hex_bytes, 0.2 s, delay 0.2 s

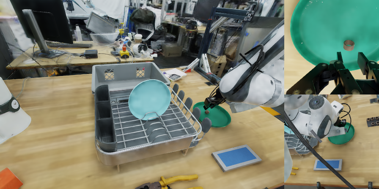R 357 434 526, -12 93 36, -94 1 -33, 32. Camera 480, 3 58 81, 100 -5 0

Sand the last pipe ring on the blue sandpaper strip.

82F805859800800800A22
